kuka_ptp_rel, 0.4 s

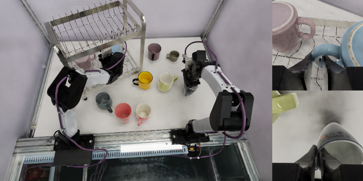R joints -4 80 54 -46 -5 -9, 265 -319 93, 33 5 -94, 9 -100 -2, 8. L joints -36 113 65 20 -67 -25, 457 161 135, 82 54 -17, 55 -84 -2, 17. Camera -155 -4 857, 47 -3 -88, -6 -100 0

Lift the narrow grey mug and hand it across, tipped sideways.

R: PTP_REL {A1 0.13, A2 -0.27, A3 0.31, A4 0.64, A5 -0.06, A6 0.02}
R: GRIP(0.0)
L: PTP_REL {A1 5.47, A2 6.48, A3 9.06, A4 -1.38, A5 6.91, A6 5.09}
L: GRIP(0.0)
